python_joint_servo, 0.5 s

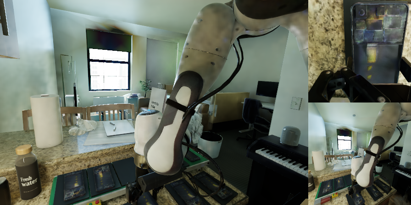R joints 30 24 2 -142 -5 166 36, 391 258 79, 0 0 -100, -4 100 0, 76. Camera -20 470 547, 85 -48 -20, -48 -87 4
arm.servo_j([0.526, 0.411, 0.043, -2.470, -0.085, 2.903, 0.626])
arm.gripper.move(0.076)

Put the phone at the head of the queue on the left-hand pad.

arm.servo_j([0.549, 0.611, 0.017, -2.384, -0.105, 3.016, 0.680])
arm.gripper.move(0.062)
